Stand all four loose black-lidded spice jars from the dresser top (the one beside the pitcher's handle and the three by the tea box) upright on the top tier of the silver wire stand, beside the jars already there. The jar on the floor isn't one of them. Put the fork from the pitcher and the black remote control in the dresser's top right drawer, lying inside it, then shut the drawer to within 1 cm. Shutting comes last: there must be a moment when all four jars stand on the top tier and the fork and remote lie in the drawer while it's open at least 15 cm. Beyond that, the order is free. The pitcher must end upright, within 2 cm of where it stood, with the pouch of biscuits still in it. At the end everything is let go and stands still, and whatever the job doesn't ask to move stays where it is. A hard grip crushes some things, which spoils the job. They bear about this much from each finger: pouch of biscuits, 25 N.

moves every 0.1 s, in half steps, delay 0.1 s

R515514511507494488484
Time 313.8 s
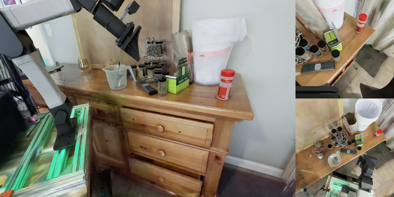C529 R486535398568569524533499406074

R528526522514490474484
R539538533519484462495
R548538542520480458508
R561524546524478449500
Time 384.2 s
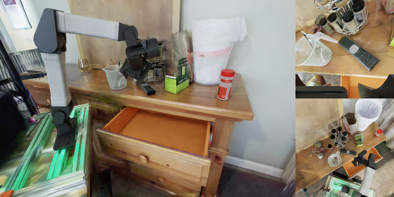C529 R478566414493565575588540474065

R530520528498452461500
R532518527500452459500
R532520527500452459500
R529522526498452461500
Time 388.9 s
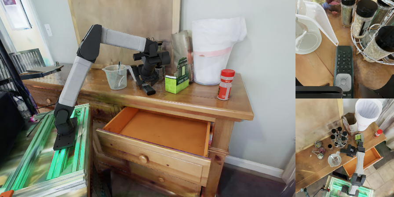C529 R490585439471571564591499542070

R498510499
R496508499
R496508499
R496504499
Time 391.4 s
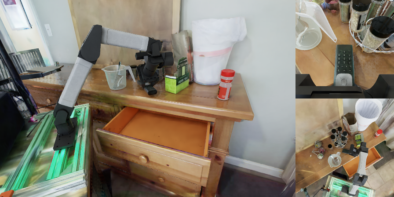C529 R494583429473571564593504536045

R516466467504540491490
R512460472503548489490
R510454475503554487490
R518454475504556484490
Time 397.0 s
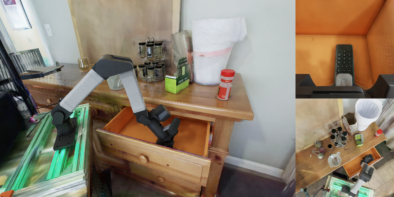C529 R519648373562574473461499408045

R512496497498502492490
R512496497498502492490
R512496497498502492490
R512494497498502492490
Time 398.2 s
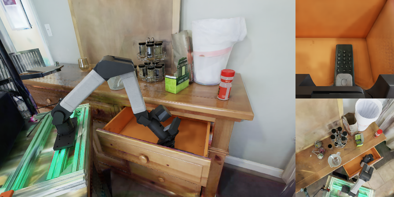C529 R521648373564571472460499408045

R502498500500500500516
R502498500500500500516
R500500500500500500516
hold
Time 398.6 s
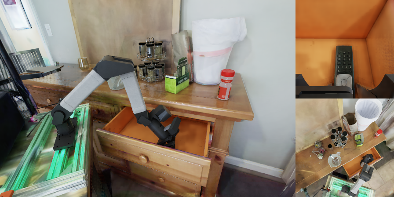C529 R522647373565570471460500408062

R494504500
R492504500
R492506500
R492506500
R492504500
R492504500
R484474500500498508500
R477444500501498510500
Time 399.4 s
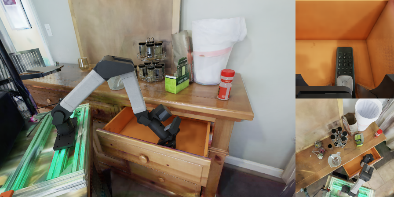C529 R522647373565571471460500408059

R475402506502492510500
R485362514504486501500
R480346526510474498500
R463354532510464498500
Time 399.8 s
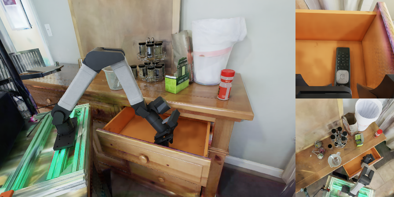C529 R519630374564572475463500407059

R435372535509458504500
R421386537511454510500
R415390538509452512500
R413386540511452510500
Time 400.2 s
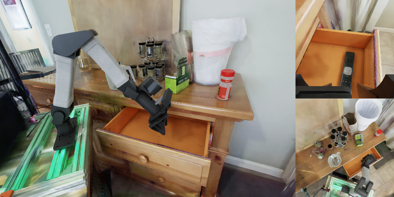C529 R511608379569572491482505402059

R411386539510452508500
R408388538511452510500
R409394540508452508500
R409396541506452509500
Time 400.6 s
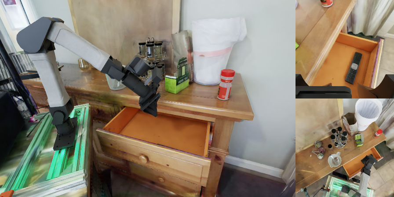C529 R501587384570571509503510401059

R415398556502450501500
R419396572501450496500
R415408588498448492500
R411418595496448493500
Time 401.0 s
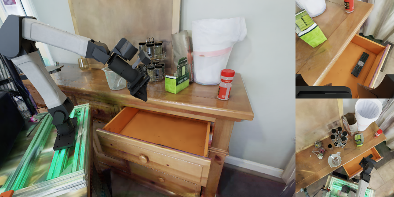C529 R490571393568569525525510404059

R410424593494448491500
R413422588494450491500
R415420588495452489500
R416416585495454487500
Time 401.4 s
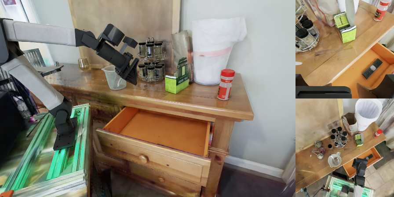C529 R477560410562567542551507414059

R426428574495460487500
R437438561495466489500
R449446550497470488500
R466462529496480493500
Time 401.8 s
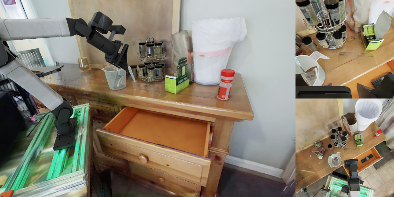C529 R465550424554564555570503429059

R468472535498480492500
R465482548499476494500
R455488567499470494500
R470488551499478496500
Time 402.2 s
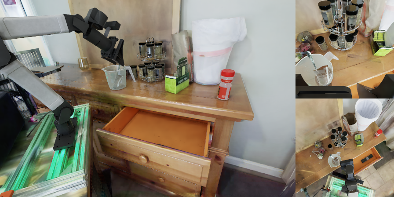C529 R460548430549563560577501436059

R474496552501478496500
R473502558501476496500
R470506568501472496500
R474502562503474495500
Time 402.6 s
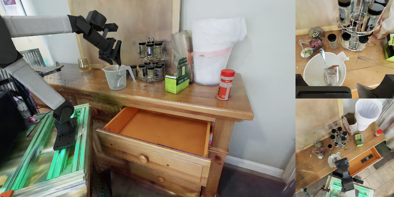C529 R454550439540565564584500446059

R481496554505478497500
R484490550509480496500
R486490549509482496500
R485488547509482496500
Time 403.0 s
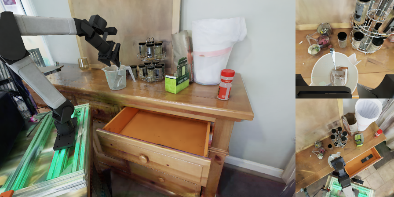C529 R450554446533567567590500456059

R486488543507484496500
R490486535507486496500
R494482533509488496500
R493482531509488496500
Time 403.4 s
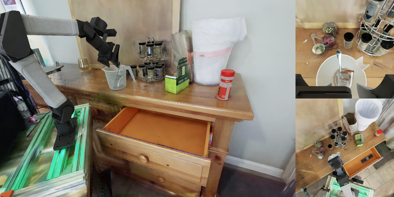C529 R448555450529568568592501460059

R493482531509488496500
R492484533507488496500
R495482528507490496500
R498480523509492496500
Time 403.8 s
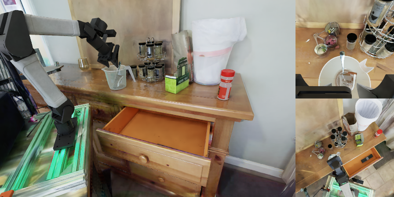C529 R446556452526568568593501464059

R500478516509494496500
R501478514509494496500
R500480515509494496500
R500480515509494496500
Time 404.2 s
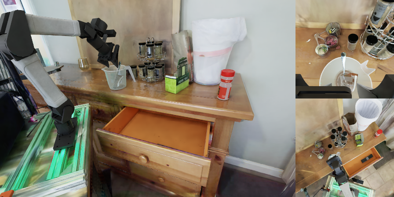C529 R446556453526568569593501464059

R501480512507496496500
R500484508505496497500
R499488504
R499494502
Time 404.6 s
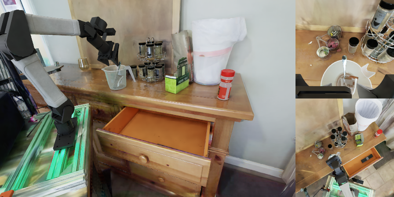C529 R446554454526565571594500466059

hold
hold
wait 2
R507514513500502500465
R515528527498502500465
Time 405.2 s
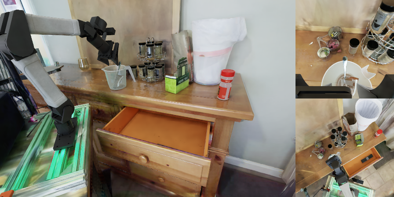C529 R446554455525565572594500467047

R515530527498502500477
R518540531
R518538529498504500508
R517532525
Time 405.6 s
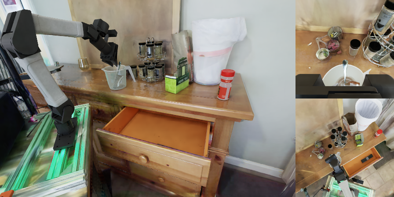C529 R448557459525565572595500467022

R514534521
R512536515
R512540514
R510538508495504503500
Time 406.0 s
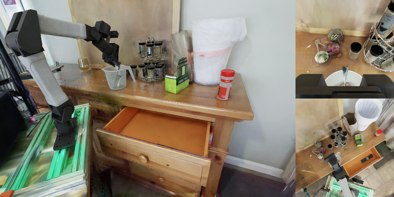C529 R449558463525563574595500468023

R509542504493504504500
R507544502493504504500
R507544504493504504500
R507546504495504503500
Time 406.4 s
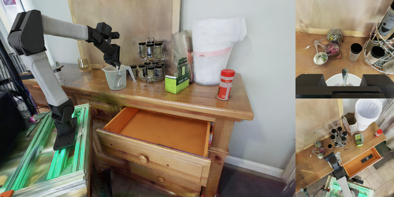C529 R450560464525563574595500468023

R506544500493506504500
R503542497493506504500
R503540495493504504500
R502538493491504504500
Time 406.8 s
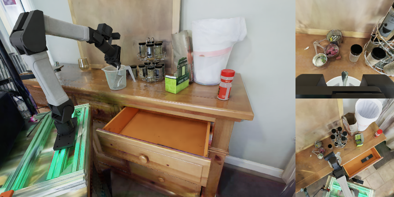C529 R450560466525562574595499468023

R502540491491506504500
R501542489491506504500
R499536490491504504500
R500524494495504503500
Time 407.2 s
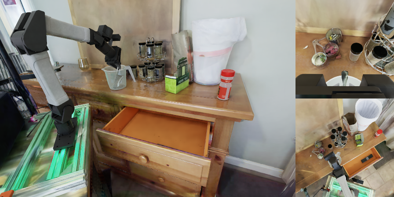C529 R450563465525564573595500468023

R501506498
hold
hold
hold
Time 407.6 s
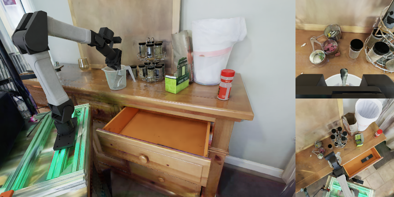C529 R451566465525565571594500466023

R500498500500500500477
R500498500500500500477
R500496500500500500489
R500496500500500500494
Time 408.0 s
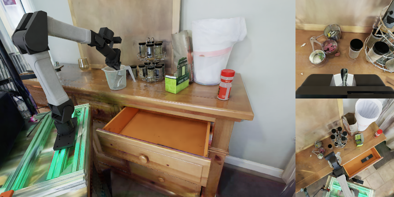C529 R451566465526565571594500466006

R500496500500500500494
R500496500500500500494
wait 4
R502480508513498495494
R505462513527498491494
R505454513534498487494
R505446511540498486494
R504440516544498485494
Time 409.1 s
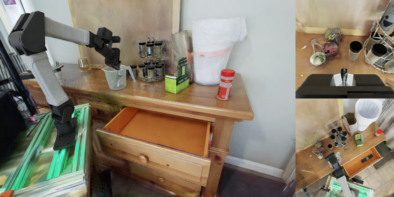C529 R451564465528560575594500466006

R506440515544498485494
R506440515546498484494
R507440513547496484494
R505442511547496482494
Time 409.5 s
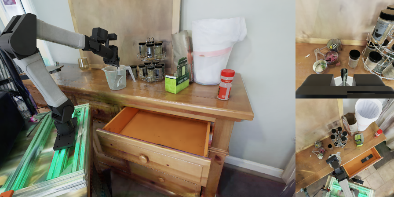C529 R451558466531542585594500466006

R504442509547496482494
R501446506545496482494
R499450502542496485494
R498454499532498488494
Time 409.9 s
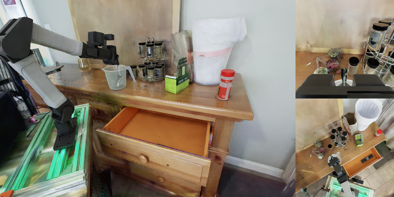C529 R451555465533526591594500466006

R497456497525498492494
R497444495514498497494
R496440493506498499494
R499422494
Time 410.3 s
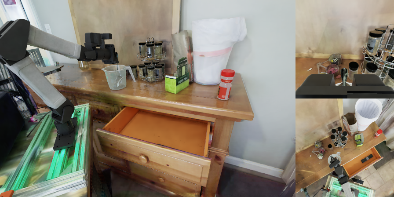C529 R450551465534519592594501465006

R499404496
R497388497501498498494
R495386497
R495388497496498501494
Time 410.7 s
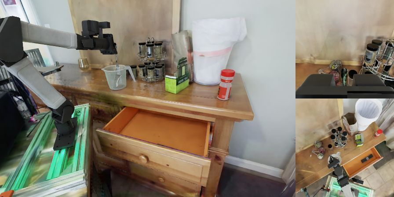C529 R451536466534517592594500465006

R495394495494498501494
R497444495490498502494
R499494496487498505494
R500536498483498506494
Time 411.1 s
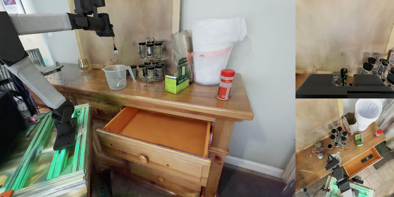C529 R451515466534512593594499465006

R500542500485498506494
R500524502492498502494
R500508502
R500506502
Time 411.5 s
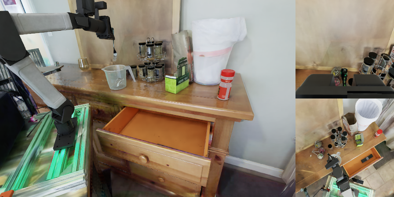C529 R451520465534519592594501465006

R499506502
R499504502
R499504502
R500504502
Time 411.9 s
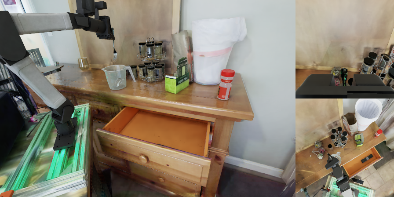C529 R451520465534519592594500466006

R500504502
hold
hold
hold
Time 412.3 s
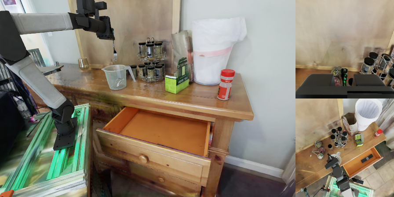C529 R450520466533519592594500466006

R506504476495510512494
R511506452491522523494
R515508430487532532494
R517496413487540536494
